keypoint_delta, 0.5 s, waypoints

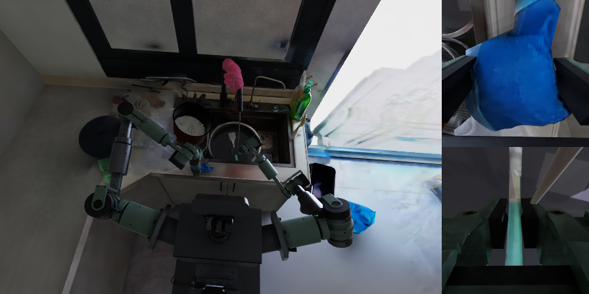R 108 1405 737, -7 90 43, 99 0 16, 13. L -105 1178 536, 3 98 22, -11 22 -97, 66. Camera 1439, 1 88 48, 100 -1 0

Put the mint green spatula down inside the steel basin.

R500500500461500494539500506 L499501500501498506500501494
